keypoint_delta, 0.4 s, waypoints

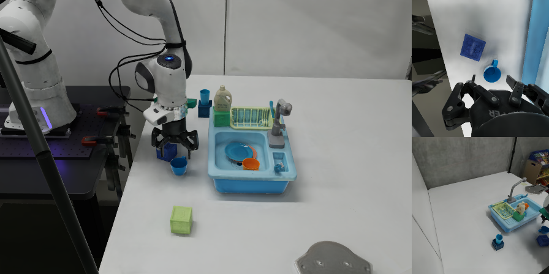R -98 783 954, 1 100 1, 99 -1 -13, 86. Camera 846, 0 59 81, 100 0 0

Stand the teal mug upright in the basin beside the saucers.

R506525499496500499505500501
